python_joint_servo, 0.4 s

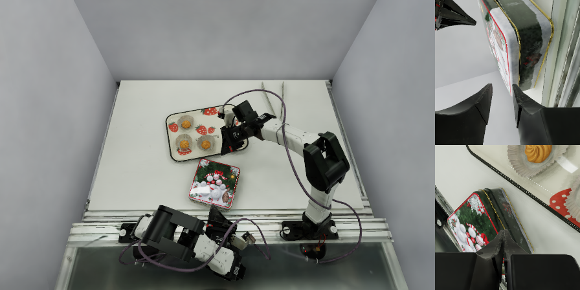R joints 35 107 78 -29 -30 11, 292 17 103, 6 67 -74, 57 -63 -52, 0. L joints -112 118 59 -69 -70 -34, 62 55 77, 95 -16 -27, -26 13 -96, 24. Camera -169 45 952, 50 -1 -86, -1 -100 0
right.servo_j([0.612, 1.873, 1.356, -0.511, -0.532, 0.186])
right.gripper.move(0.000)
left.servo_j([-1.961, 2.054, 1.029, -1.202, -1.221, -0.600])
left.gripper.move(0.024)

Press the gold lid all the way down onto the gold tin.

right.servo_j([0.614, 1.873, 1.353, -0.516, -0.538, 0.187])
left.servo_j([-1.972, 2.047, 1.021, -1.186, -1.177, -0.584])
